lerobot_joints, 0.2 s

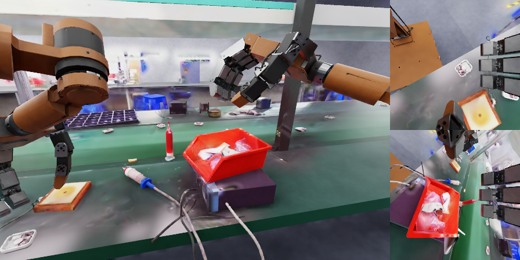R joints 38 52 -7 -98 18 18 119, 515 -93 279, -23 47 -85, -97 -3 24, 69, tips -134 -46 136, -172 -125 131, -147 -153 129, -123 -179 116. L joints -82 100 -139 91 -124 -116 73, 409 342 99, -18 -45 -87, -56 78 -29, 69, tips -132 55 133, -162 133 128, -137 160 128, -111 185 116. Torso joints 205. Base. Camera 72 1 364, 94 0 -35, 0 -100 0
{"right_j1.pos": 38.5, "right_j2.pos": 51.7, "right_j3.pos": -6.9, "right_j4.pos": -97.9, "right_j5.pos": 18.1, "right_j6.pos": 17.7, "right_j7.pos": 119.5, "right_grip.pos": 60, "right_thumb_x.pos": -133.6, "right_thumb_y.pos": -46.4, "right_thumb_z.pos": 136.4, "right_index_x.pos": -171.9, "right_index_y.pos": -125.0, "right_index_z.pos": 131.3, "right_middle_x.pos": -147.3, "right_middle_y.pos": -153.1, "right_middle_z.pos": 129.3, "right_ring_x.pos": -123.2, "right_ring_y.pos": -178.9, "right_ring_z.pos": 116.2, "left_j1.pos": -81.6, "left_j2.pos": 99.6, "left_j3.pos": -138.6, "left_j4.pos": 90.5, "left_j5.pos": -124.3, "left_j6.pos": -115.5, "left_j7.pos": 73.2, "left_grip.pos": 57, "left_thumb_x.pos": -131.6, "left_thumb_y.pos": 54.8, "left_thumb_z.pos": 133.0, "left_index_x.pos": -162.3, "left_index_y.pos": 132.7, "left_index_z.pos": 127.7, "left_middle_x.pos": -137.1, "left_middle_y.pos": 160.1, "left_middle_z.pos": 127.6, "left_ring_x.pos": -111.2, "left_ring_y.pos": 184.5, "left_ring_z.pos": 115.9, "t1.pos": 204.6, "forward.pos": 0.0, "left.pos": 0.0, "turn_left.pos": 0.0}

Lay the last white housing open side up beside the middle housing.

{"right_j1.pos": 38.5, "right_j2.pos": 51.7, "right_j3.pos": -6.9, "right_j4.pos": -97.9, "right_j5.pos": 18.1, "right_j6.pos": 17.7, "right_j7.pos": 119.5, "right_grip.pos": 60, "right_thumb_x.pos": -133.7, "right_thumb_y.pos": -46.4, "right_thumb_z.pos": 136.4, "right_index_x.pos": -172.2, "right_index_y.pos": -125.2, "right_index_z.pos": 131.2, "right_middle_x.pos": -147.8, "right_middle_y.pos": -153.4, "right_middle_z.pos": 129.2, "right_ring_x.pos": -123.3, "right_ring_y.pos": -178.9, "right_ring_z.pos": 116.2, "left_j1.pos": -73.3, "left_j2.pos": 107.5, "left_j3.pos": -138.3, "left_j4.pos": 88.6, "left_j5.pos": -122.6, "left_j6.pos": -124.6, "left_j7.pos": 82.5, "left_grip.pos": 57, "left_thumb_x.pos": -131.5, "left_thumb_y.pos": 54.8, "left_thumb_z.pos": 133.0, "left_index_x.pos": -162.7, "left_index_y.pos": 133.0, "left_index_z.pos": 127.6, "left_middle_x.pos": -137.3, "left_middle_y.pos": 160.2, "left_middle_z.pos": 127.6, "left_ring_x.pos": -111.8, "left_ring_y.pos": 185.1, "left_ring_z.pos": 115.7, "t1.pos": 204.6, "forward.pos": 0.2, "left.pos": 0.1, "turn_left.pos": 0.0}
